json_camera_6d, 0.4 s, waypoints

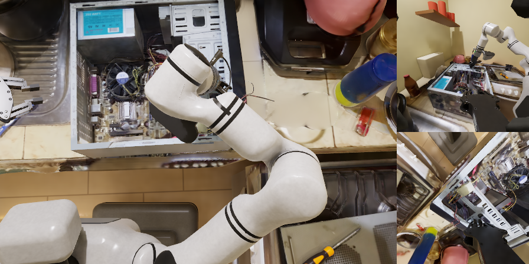R 40 -118 782, 21 -13 97, -78 -63 8, 11. L -318 -73 675, 85 -20 48, 31 94 -17, 23. Camera 928, 1 -18 -98
{"right": {"position": [0.040, -0.118, 0.782], "rotation": [-0.597, 0.769, 0.230, -0.776, -0.626, 0.079], "gripper": 0.011}, "left": {"position": [-0.318, -0.073, 0.675], "rotation": [0.420, -0.292, -0.859, 0.310, 0.936, -0.167], "gripper": 0.023}}

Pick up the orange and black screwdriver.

{"right": {"position": [0.026, -0.122, 0.741], "rotation": [-0.848, 0.455, 0.270, -0.428, -0.890, 0.156], "gripper": 0.030}, "left": {"position": [-0.318, -0.073, 0.675], "rotation": [0.420, -0.291, -0.860, 0.309, 0.937, -0.166], "gripper": 0.024}}
